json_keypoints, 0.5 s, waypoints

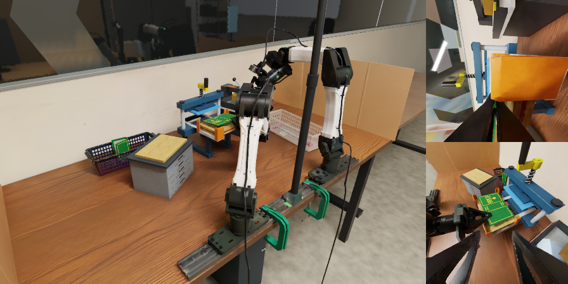R 375 -164 281, 30 78 -55, 93 -36 -1, 50. L 381 -64 180, 99 -5 -10, -10 -2 -99, 3. Camera -414 679 646, 69 -55 -47, -62 -78 -1
{"right": {"points": [339.4, -258.1, 346.3, 342.6, -151.4, 281.1, 408.2, -177.0, 280.5]}, "left": {"points": [261.7, -58.4, 191.7, 379.9, -64.7, 168.7, 382.1, -64.2, 191.7]}}

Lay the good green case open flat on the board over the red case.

{"right": {"points": [339.6, -257.1, 346.1, 342.7, -150.9, 280.3, 408.3, -176.1, 280.1]}, "left": {"points": [225.9, -54.3, 192.0, 343.4, -61.7, 163.6, 346.7, -61.0, 196.8]}}
